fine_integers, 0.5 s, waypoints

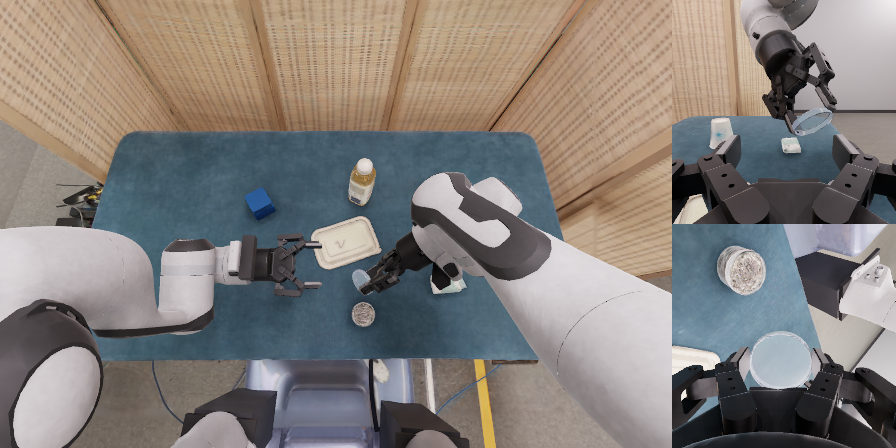R 383 -74 166, -40 64 -65, -68 27 68, 56. L 411 43 167, 8 -100 0, -100 -8 0, 80. Camera 254 -7 852, 35 2 -94, 8 -100 0
38313,-7430,16612,13579,-24694,-12863,5590,41089,4300,16735,12733,-11712,12666,8003

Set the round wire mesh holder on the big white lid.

32736,-8122,13825,20807,-23108,-3962,1579,36296,4380,14197,13379,-12361,12169,7979
